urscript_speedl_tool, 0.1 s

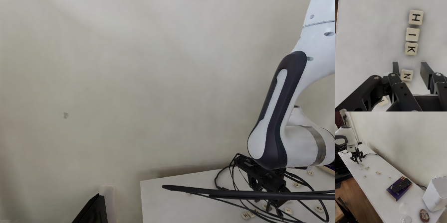R 324 462 438, 0 100 0, -45 0 89, 37. Camera 494, 0 29 96, 100 0 0

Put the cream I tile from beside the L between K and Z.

speedl(in_tool([-0.109, -0.072, 0.001, 0.01, 0.00, -0.48]), a=5)
rq_move(148)
